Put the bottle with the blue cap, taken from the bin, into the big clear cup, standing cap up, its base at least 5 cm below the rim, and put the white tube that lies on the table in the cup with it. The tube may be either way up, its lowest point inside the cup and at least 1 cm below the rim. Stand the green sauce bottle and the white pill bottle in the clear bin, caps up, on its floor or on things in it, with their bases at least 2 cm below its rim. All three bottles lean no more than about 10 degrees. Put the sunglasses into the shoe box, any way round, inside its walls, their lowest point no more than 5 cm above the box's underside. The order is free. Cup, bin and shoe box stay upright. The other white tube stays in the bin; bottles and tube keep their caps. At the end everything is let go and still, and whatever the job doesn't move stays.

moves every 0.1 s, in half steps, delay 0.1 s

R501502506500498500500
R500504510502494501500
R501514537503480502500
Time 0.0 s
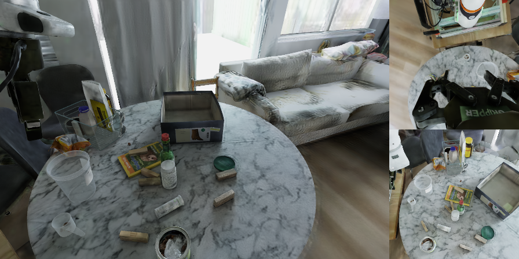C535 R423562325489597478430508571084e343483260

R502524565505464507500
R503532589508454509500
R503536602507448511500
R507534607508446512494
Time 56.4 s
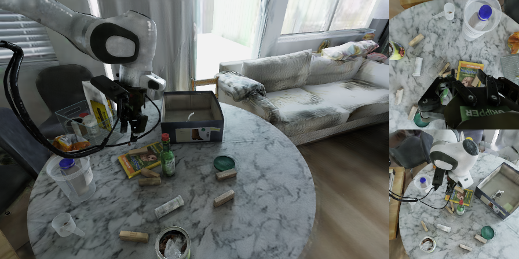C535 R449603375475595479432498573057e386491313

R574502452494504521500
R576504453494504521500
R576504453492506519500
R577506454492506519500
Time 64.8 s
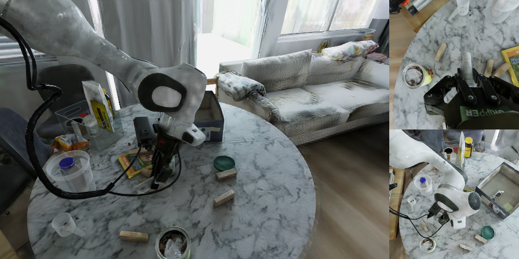C535 R465624347468591472472519594029e397499317

R405440491499532446490
R410438495499534446490
R413438497501534447490
R416438500504534447490
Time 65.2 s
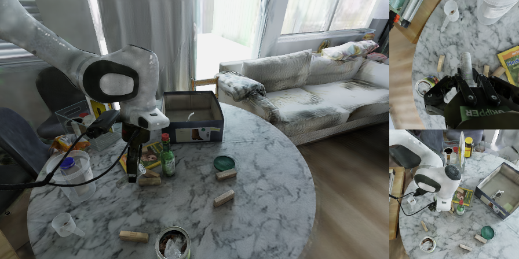C535 R452616348489596473491526596029e381486304

R420438501504534447490
R422438505505534448490
R423438507505534448490
R426438510507532447490
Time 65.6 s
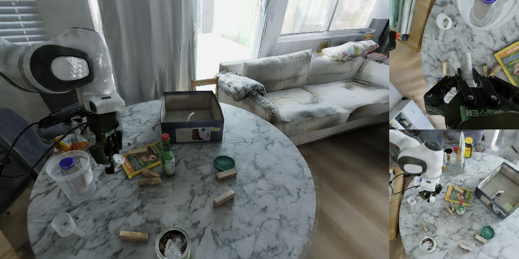C535 R440608349510596473512526596029e370480288

R429438510504532447490
R429438505504534447490
R431436504501534447490
R433434503501534447490
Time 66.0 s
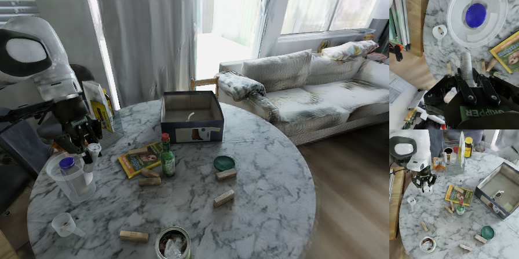C535 R428600351530591471532519593029e362479278

R435434507501534447490
R436434510501534447490
R453454508502528456490
R471472508500522467490
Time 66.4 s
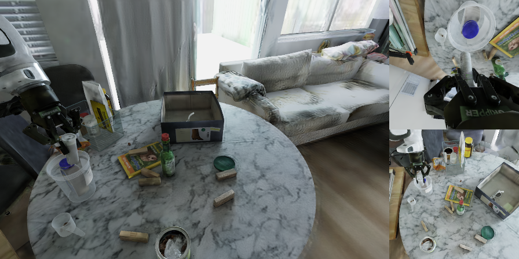C535 R416592351547581466548509587029e356479274

R488488508501518476490
R497498508501516480490
R495502509499514482490
R494506511498512483490
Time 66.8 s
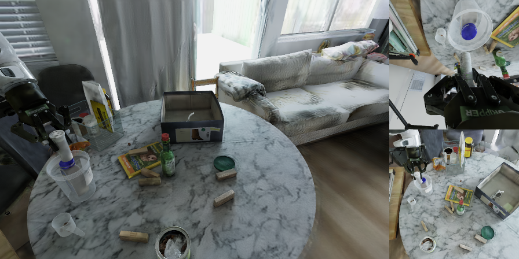C535 R413591351554576464554502584029e354479274

R497504513497510488490
R502502514498508493490
R504498514498506496490
R506494515498504496490
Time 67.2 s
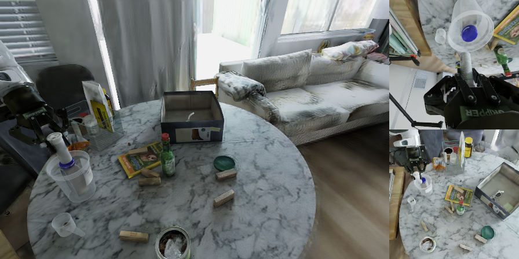C535 R412593350555574462556500583029e354479276

R506494515498504496490
R506494515
R505494517
R504496514
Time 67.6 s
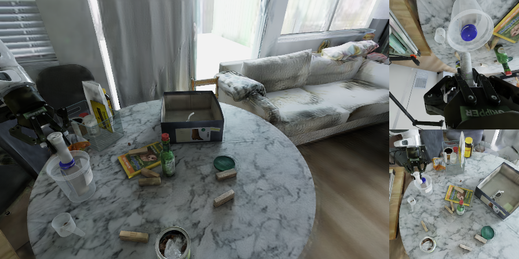C535 R413592351556573461557500582029e355479277

R503498510
R502500504
hold
hold
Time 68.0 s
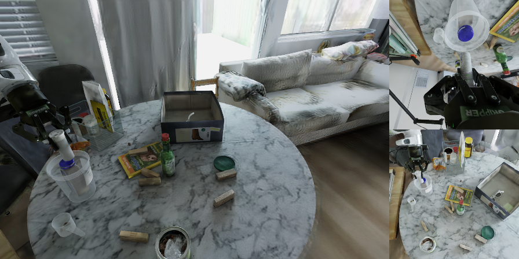C535 R413592353556573460558500582029e356479280

hold
hold
hold
hold
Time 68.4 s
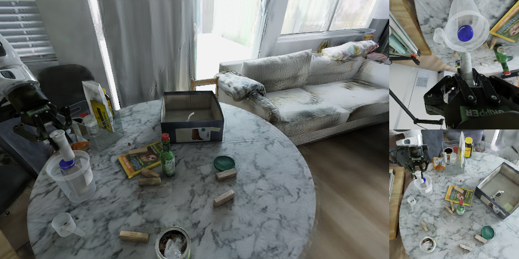C535 R413592353556573460558500581029e356479280

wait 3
R498504496
R498510496
R497522495
R495532493
R494540495
R496548499
R498552503
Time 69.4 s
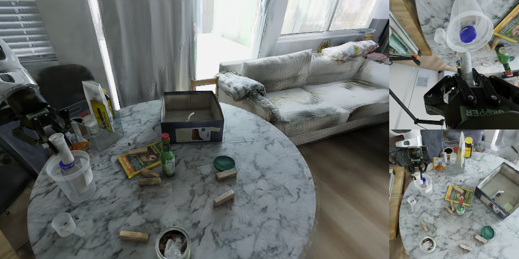C535 R413595351556572460558500581029e356479281

R498554506
R498554506
R501554506
R501554506
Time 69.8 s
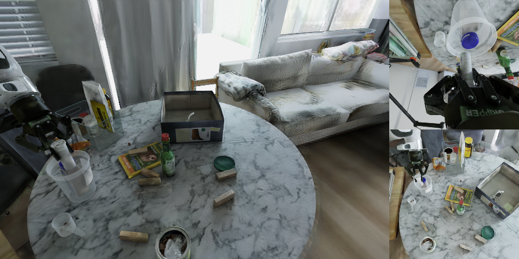C535 R412600351557572460558500582029e358479284

R502554504
R503552505
R505548504
R505538504
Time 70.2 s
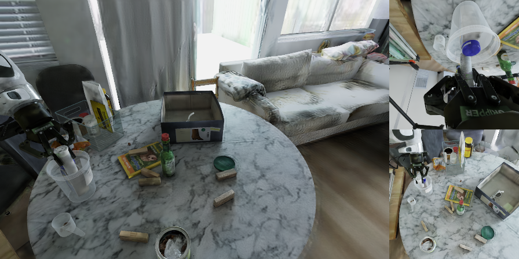C535 R412605351557572460557500582029e359479287

R505528504
R505522504
R503518505
R502516504503500502526
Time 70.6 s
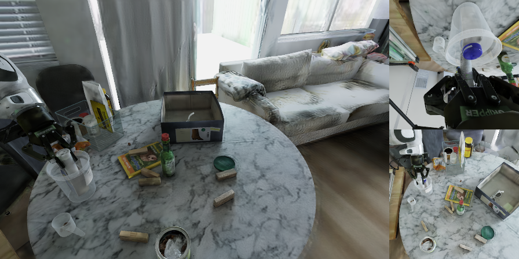C535 R413607351557572460558500582029e360480289

R500512503502500501526
R499506502500500500526
R497500500500500500518
R497498500500500500509
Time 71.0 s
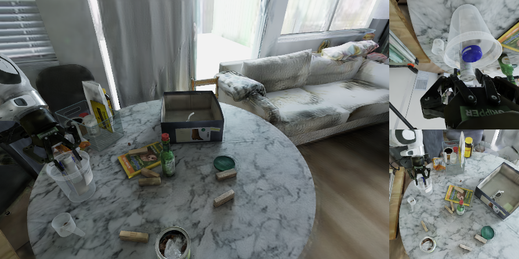C535 R413609351556573460558500582054e360480290

hold
hold
hold
hold
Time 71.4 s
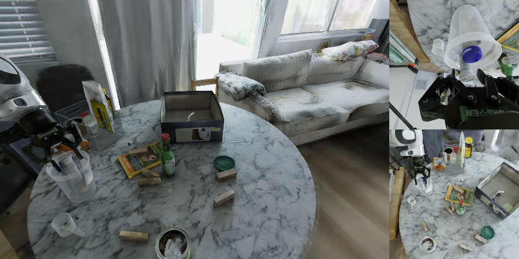C535 R413609351556573461558500582055e360480290

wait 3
R478468515
R457438532
R453404552501496508500
R459380567504488518500
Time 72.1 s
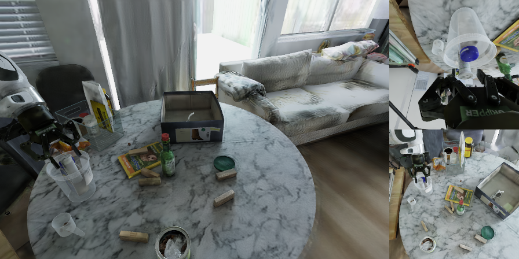C535 R409604355556573462558499582055e359479288

R497394562506484525500
R535414549506484528500
R559440534504484527500
R577466525505484529500
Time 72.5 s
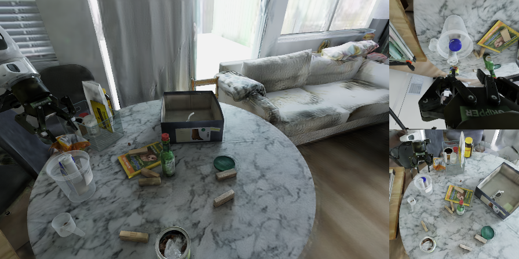C535 R412590365551580469551500586055e357479282

R585486524505484529500
R588494524506484531500
R591498524506482531500
R591500527508482529500
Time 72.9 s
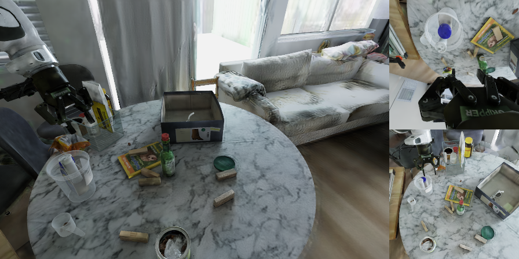C535 R425587367543587476545502589055e359479281

R592502529508482529500
R593504531508482529500
R595506532506482531500
R596506533506482528500
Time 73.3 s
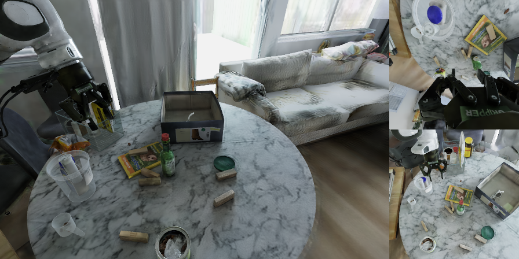C535 R438586370533593484537503593055e363479283

R599506536506482528500
R601506537506482528500
R601506537506482528500
R604506536507480526500
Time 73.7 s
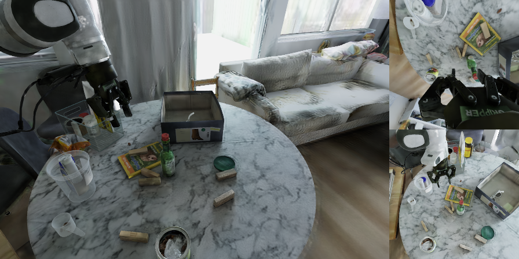C535 R452585373522597491530503595055e369480289

R599508536506482525500
R591508534505482522500
R576508530502484520500
R560514524501486518500
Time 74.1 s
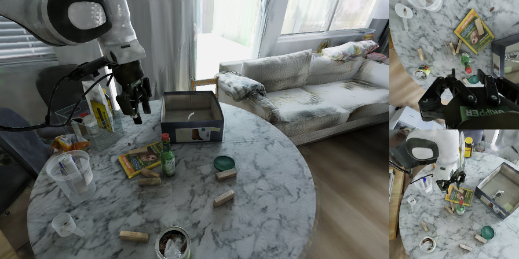C535 R465585376513599497523500597055e375482297

R545518520499488517500
R538520517500490516500
R530518514499490514500
R525516510500492513500
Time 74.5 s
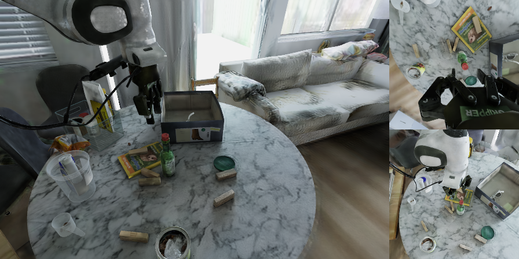C535 R471587378507600499519500598055e380485303

R521514509500492513500
R519512508500492513500
R519512508498492512500
R517512508500492510500
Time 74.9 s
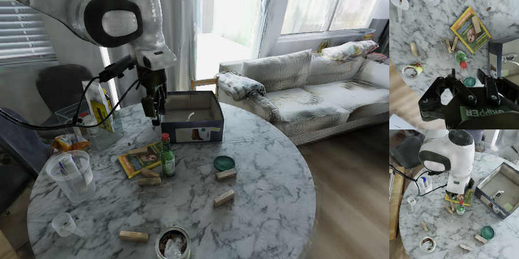C535 R474588379503600500517499599055e383486305

R511510506499494507500
R505508507498496506500
R502506504498496506500
R499504504498496506500
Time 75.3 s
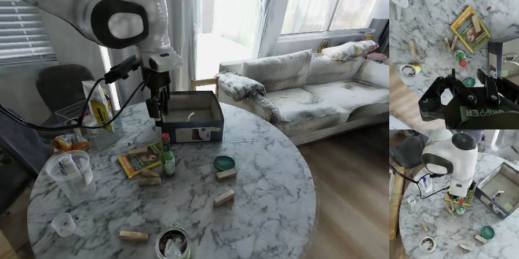C535 R476589379502600501516499599055e384487307

R498504503498496506500
R500504503
R500504503
hold
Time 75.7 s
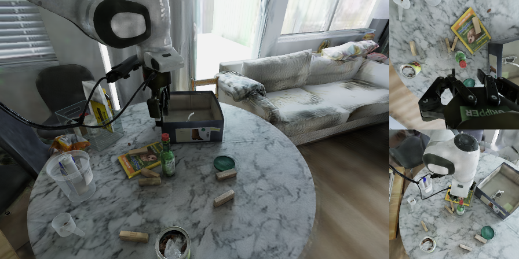C535 R476589379500600500514500599055e385488308

hold
hold
hold
hold
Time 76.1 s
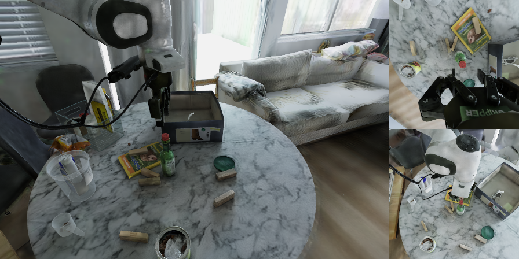C535 R476589380500600500514500599055e386488308

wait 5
R500522500
R500548500
R502578501
R506600502
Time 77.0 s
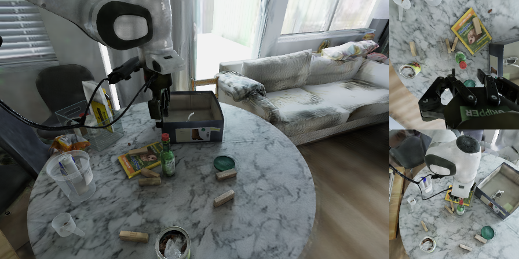C535 R475593380499600499514501599055e386489310

R508608503
R506596502
R505580504
R503550505
